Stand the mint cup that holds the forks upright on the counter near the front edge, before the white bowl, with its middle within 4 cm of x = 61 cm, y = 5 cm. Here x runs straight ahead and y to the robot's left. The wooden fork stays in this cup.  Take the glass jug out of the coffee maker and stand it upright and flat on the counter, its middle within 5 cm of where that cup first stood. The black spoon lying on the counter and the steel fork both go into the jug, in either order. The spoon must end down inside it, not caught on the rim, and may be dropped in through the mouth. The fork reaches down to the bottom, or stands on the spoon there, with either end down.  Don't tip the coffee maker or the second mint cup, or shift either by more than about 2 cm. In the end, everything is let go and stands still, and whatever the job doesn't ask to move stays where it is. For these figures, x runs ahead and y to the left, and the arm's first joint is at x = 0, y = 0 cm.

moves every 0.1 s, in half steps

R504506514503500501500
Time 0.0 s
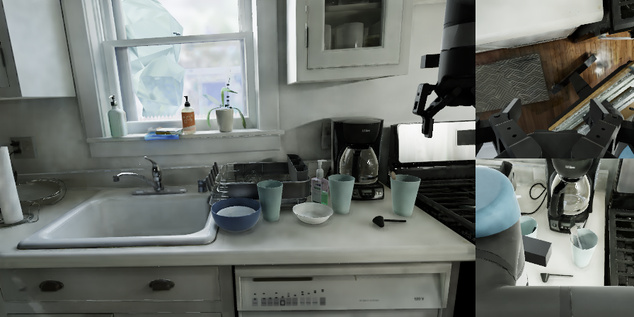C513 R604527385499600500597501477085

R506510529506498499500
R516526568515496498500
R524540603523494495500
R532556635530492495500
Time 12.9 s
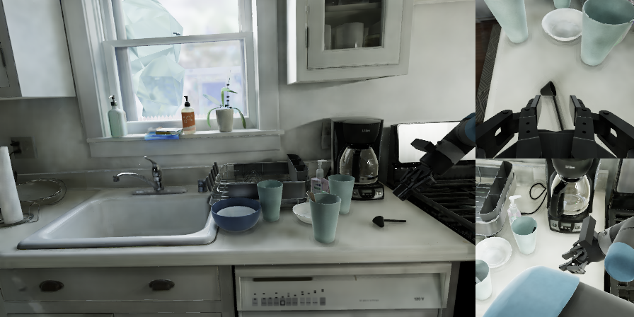C513 R624586460430571506511503599035

R534588510509442525490
R519558505506462517500
R512534504504478510500
R508516505501488506500
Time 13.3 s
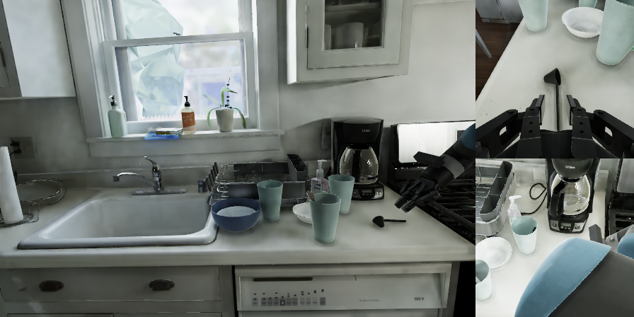C513 R627594461424565493492501600027

R507506503
R505502504
R505500504
R505498504
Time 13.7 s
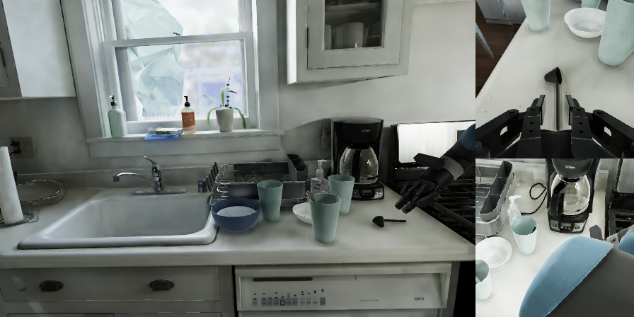C513 R627595461424564492490501599026

R505498504
R504498502
hold
hold
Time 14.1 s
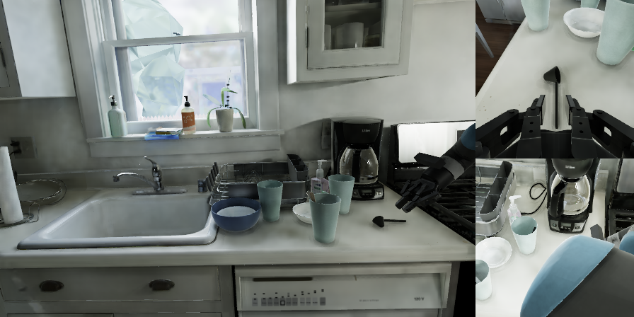C513 R628595461424564492490500599026

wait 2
R494504499
R492510498
R483522499
R474532500
R471538499
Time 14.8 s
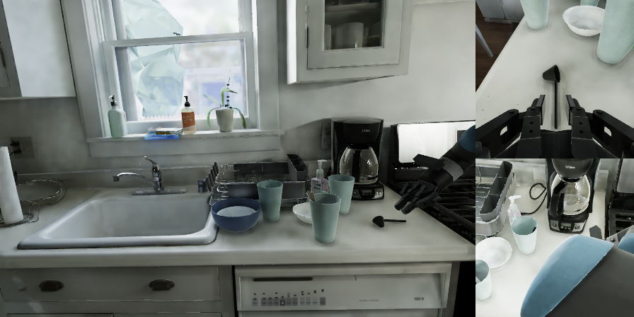C513 R627596461424564492490500600026

R470542497
R475540497
R479538496
R485530498
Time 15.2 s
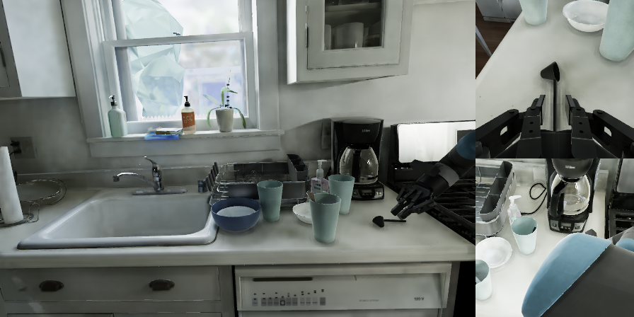C513 R624601462424564492490500600026

R489524497
R491516496
R491510496
R491508496500500500495
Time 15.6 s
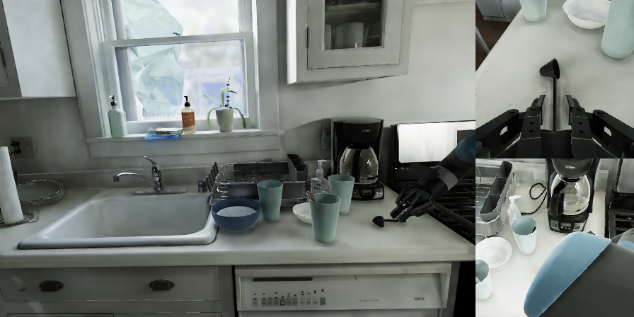C513 R624603462424564492490500600026

R492506498500500500495
R493504497500500500474
R493504497500500500474
R496502498500500500477
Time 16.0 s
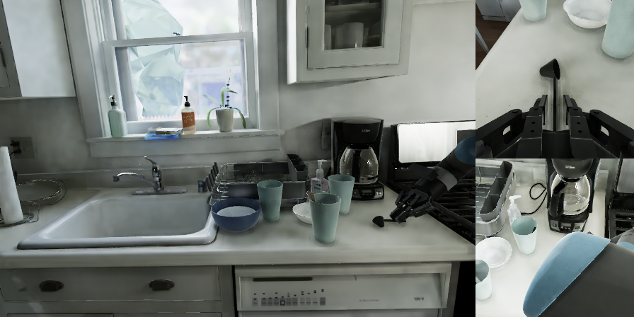C513 R623604461424565493490500600016

R496502498500500500479
R499500498500500500489
hold
hold
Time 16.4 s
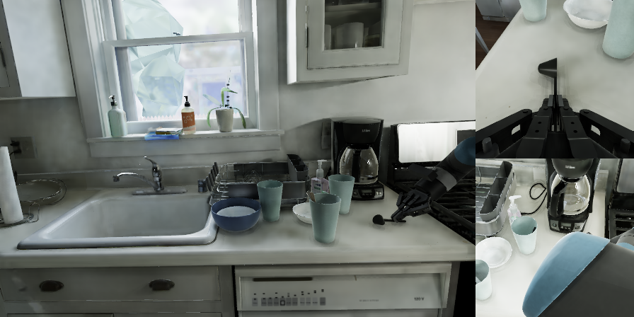C513 R623604461424564493490500600004

hold
R503492498
R504486495
R509474485
R516462473
R526462458
R535464446
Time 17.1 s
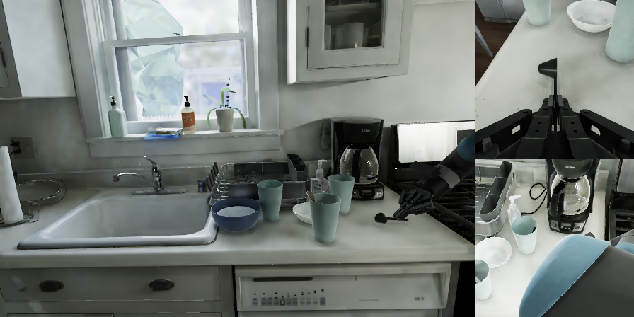C513 R624601458424564492490500600004

R540482440
R541500437
R537514446
R532524457
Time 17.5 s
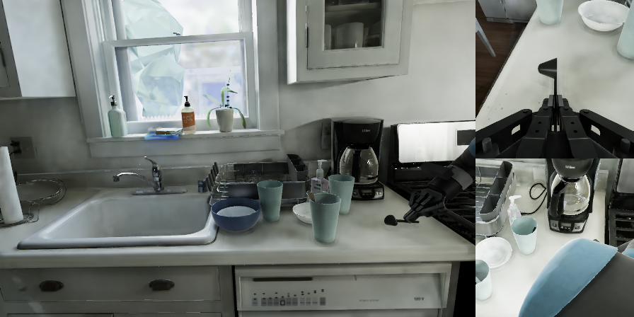C513 R628601451424564492490501600004

R523522472
R517516485
R512510493
R510504496
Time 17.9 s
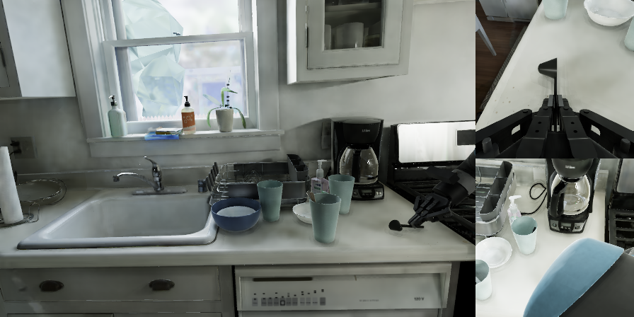C513 R629603448424564492490500600004

R508502497500500500514
R509502499500500500506
R507502500500500500527
R507502500500500500527
